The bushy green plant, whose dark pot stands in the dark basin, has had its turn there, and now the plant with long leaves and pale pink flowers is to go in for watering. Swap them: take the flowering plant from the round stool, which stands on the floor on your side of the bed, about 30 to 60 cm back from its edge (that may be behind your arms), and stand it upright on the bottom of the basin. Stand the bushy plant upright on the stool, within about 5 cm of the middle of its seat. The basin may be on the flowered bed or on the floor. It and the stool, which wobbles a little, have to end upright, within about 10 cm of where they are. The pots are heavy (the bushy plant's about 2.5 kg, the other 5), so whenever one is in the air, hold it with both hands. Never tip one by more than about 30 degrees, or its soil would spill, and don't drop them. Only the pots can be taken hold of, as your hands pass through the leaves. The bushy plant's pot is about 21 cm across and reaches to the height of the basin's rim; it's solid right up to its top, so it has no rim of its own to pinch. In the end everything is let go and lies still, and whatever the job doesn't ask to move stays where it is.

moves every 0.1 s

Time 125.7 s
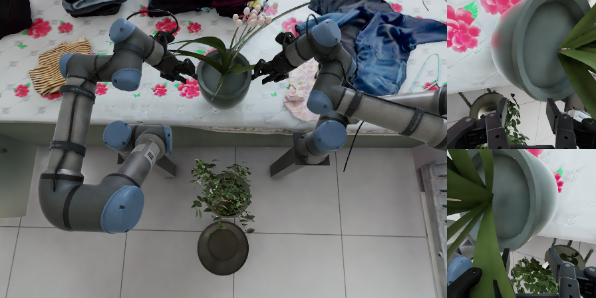C576 R533714375447585500585553498050 L469714375554584500584446502050

R501498516 L500499517501502499500
R500498515501498501500 L500498516
R500498514 L501498515
R500498513 L501498513
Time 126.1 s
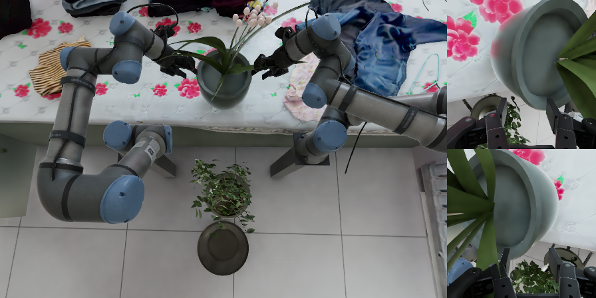C576 R533714380446584499584554500050 L469714380554584499584446500050

R500498512 L500499512
R500498511 L500499511
R500498510 L500499510
R500498509 L500498509
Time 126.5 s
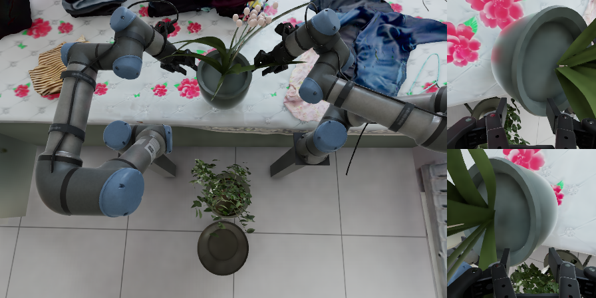C576 R533714384446584499584554500050 L469714384554584499584446501050

R500498508 L500498508
R500498507 L500498508
R500497507 L501499507
R500497506 L500499507
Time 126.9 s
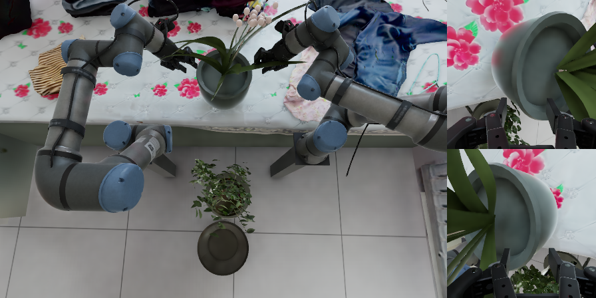C576 R533714386446584499584554500050 L469714386554584499584446501050

R500498506 L500499506
R500498505 L500498505
R500498505 L500498505
R500498504 L500499504
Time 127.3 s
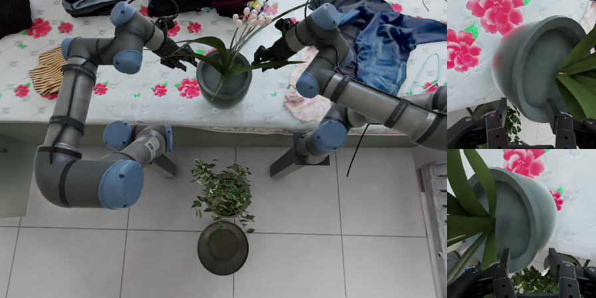C576 R534714388446584499584554500050 L469714388554584499584446501050

R500499503 L500499504
R500498503 L501499504
R500497503 L500499504
R500497504 L500499503
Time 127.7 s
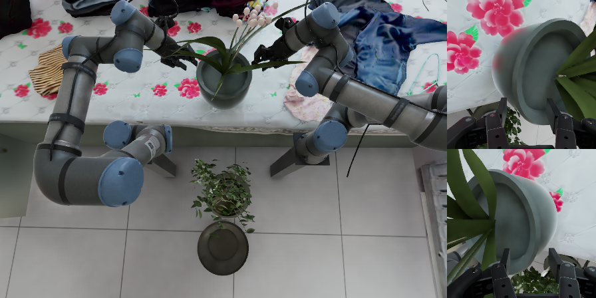C576 R534714389446584499584554500050 L469714389554584499584446501050

R500498503 L500498503
R500499503 L501498503
R500499503 L501498504
R499498504 L500499503
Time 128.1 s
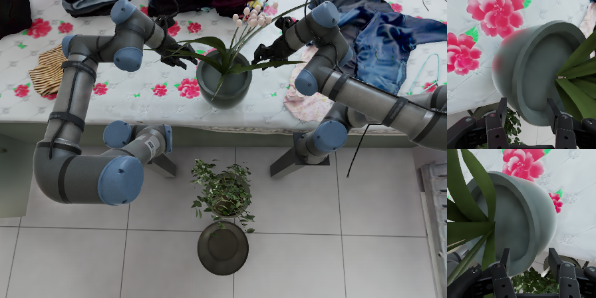C576 R534714390446584499584554500050 L469714390554584499584446501050

R499497504 L500499503
R499497503 L500499503
R500498503 L500498503
R500498502 L500498502
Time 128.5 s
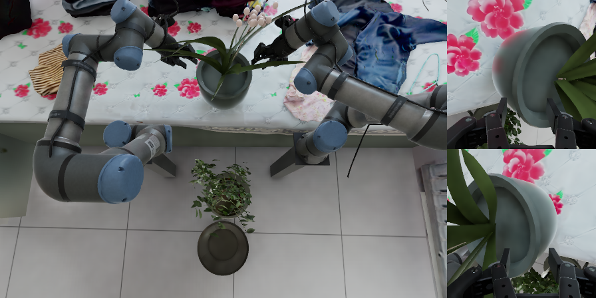C576 R534714391446584499584554500050 L469714391554584499584446500050

R500498501 L500498502
R499498500
R500498500
hold
hold
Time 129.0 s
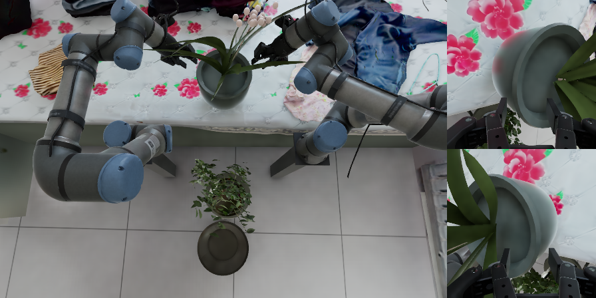C576 R534714391446584500584554500050 L469714391554584499584446500050

hold
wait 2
R498506500 L502506500
R496511501 L504511499
R494517500 L506517499
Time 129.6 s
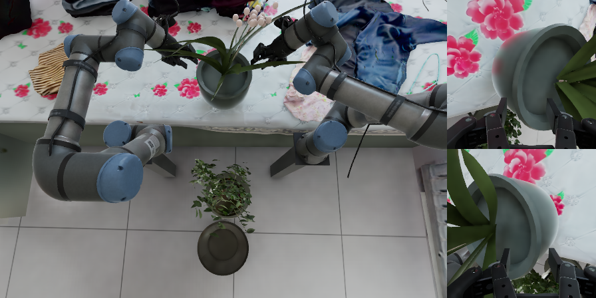C576 R533716391446584500584554500050 L469716391555584500584445500050

R494517500 L506516499
R496512500 L504512499
R497511500 L504510499
R497512500 L504511499
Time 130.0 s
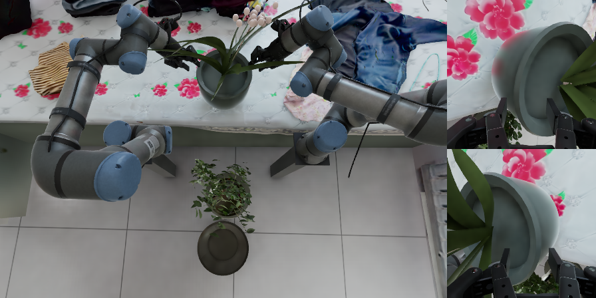C576 R531719391446584500584554500050 L471720392555584500584445500050

R496514500 L505513499
R497513500 L504512499
R497512500 L504511499
R497511500 L503510499
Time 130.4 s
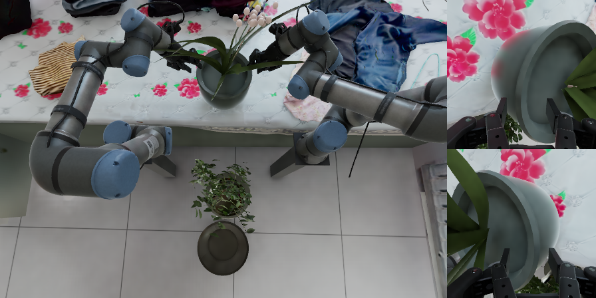C576 R530723391446584500584554500050 L473723392555584500584445500050

R498507500 L502507499
R499507500 L502506499
R499507500 L502506499
R498509500 L502508499
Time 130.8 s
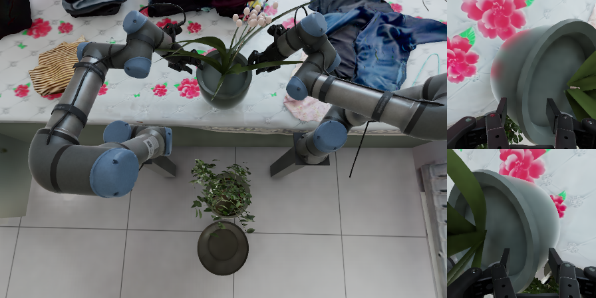C576 R529725391446584500584554500050 L473725392555584500584445500050

R498507500 L502507499
R499507500 L502507499
R499506500 L502506499
R499507499 L501506499
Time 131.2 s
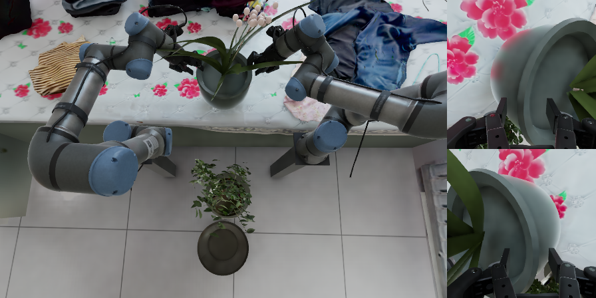C576 R528727391446584500584554500050 L474727392555584500584445500050

R499506499 L501505499
R499505500 L501504499
R499505500 L501504499
R499505500 L501504499
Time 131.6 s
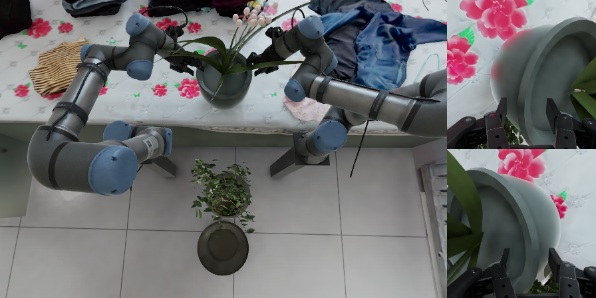C576 R528728391446584500584554500050 L474728392555584500584445500050

R499505500 L501504499
R500504500 L501504499
R500505500 L501504499
R500505499 L501504499
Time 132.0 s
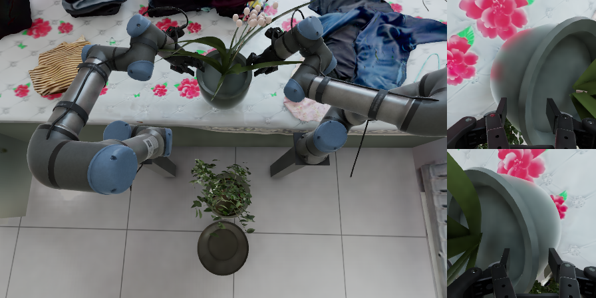C576 R527729391446584500584554500050 L475729392555584500584445500050

R499505499 L501504499
R499504499 L501504499
R499504500 L501505499
R500505500 L501504499
